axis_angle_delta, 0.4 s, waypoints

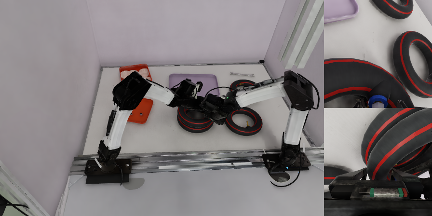R 236 -98 71, 59 5 -81, 42 84 35, 43. L 289 -66 95, 32 -75 -58, -58 -64 51, 31. Camera -560 187 939, 71 -3 -71, -4 -100 0

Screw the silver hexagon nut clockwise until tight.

right position: -0.3 0.0 -0.3; rotation: -0.34 0.73 0.60 1.5; gripper: 3.2
left position: -0.2 0.3 -0.3; rotation: -0.31 0.76 0.57 43.7; gripper: 0.4
